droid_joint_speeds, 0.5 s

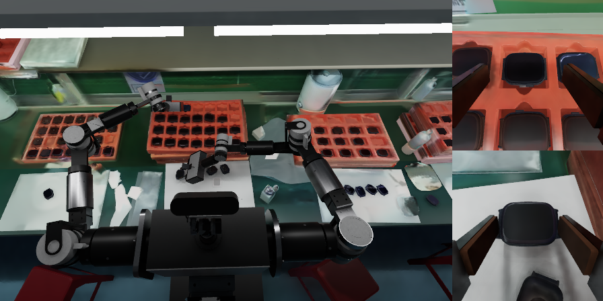R joints -12 102 -11 -69 84 35 -2, 402 162 50, 6 68 -73, 100 -10 0, 52. L joints -7 79 9 -66 115 -65 117, 740 214 170, 64 -1 -77, -1 -100 0, 62. Camera -146 -42 1271, 49 -2 -87, -3 -100 1

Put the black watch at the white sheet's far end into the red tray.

[0.52, -0.22, 0.12, -0.64, -0.43, 0.42, 1.41, 0.46, -0.14, -0.15, -0.09, -0.73, -0.02, -0.31, -0.30, 0.18]
